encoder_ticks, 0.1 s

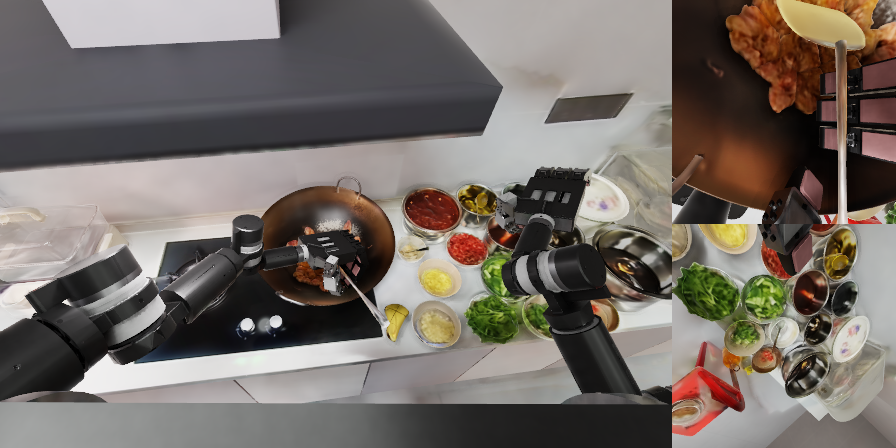R joints 124 -76 -115 -94 -49 68 35, 625 -500 375, 77 12 -63, 13 -99 -3, 117, tips -37 85 167, 69 210 227, 65 238 202, 65 257 170. L joints 24 110 158 1 33 39 89, 554 -26 160, -58 -75 -33, -71 26 66, 47, tips -23 -98 158, -28 -146 161, -36 -166 136, -34 -185 109. Torso joints 168. Base. Camera 112 -1 1010, 62 0 -79, 0 -100 0
3457,1182,741,979,1490,2817,2450,117,-37,85,167,69,210,227,65,238,202,65,257,170,2326,3297,3851,2059,2423,2494,3065,47,-23,-98,158,-28,-146,161,-36,-166,136,-34,-185,109,168,0,0,2048

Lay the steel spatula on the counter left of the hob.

3459,1182,745,971,1496,2820,2437,117,-37,85,167,69,210,227,65,238,202,65,257,170,2326,3298,3859,2059,2415,2493,3064,29,-21,-99,157,-33,-129,147,-40,-148,122,-39,-166,96,164,0,0,2048
